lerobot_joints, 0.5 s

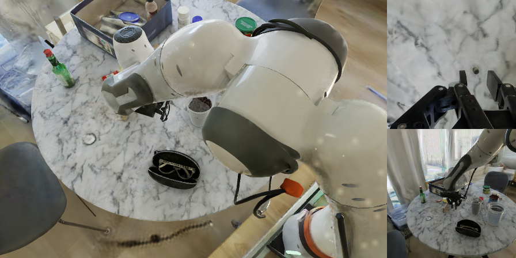R joints 25 37 -18 -106 17 141 56, 633 92 39, 0 1 -100, 87 50 0, 32. Camera 163 288 844, 34 -29 -89, -65 -76 0
{"j1.pos": 25.0, "j2.pos": 36.7, "j3.pos": -17.9, "j4.pos": -106.3, "j5.pos": 17.5, "j6.pos": 140.8, "j7.pos": 56.2, "grip.pos": 37}

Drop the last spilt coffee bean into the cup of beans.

{"j1.pos": 24.8, "j2.pos": 38.6, "j3.pos": -17.5, "j4.pos": -104.7, "j5.pos": 16.9, "j6.pos": 141.2, "j7.pos": 57.3, "grip.pos": 37}
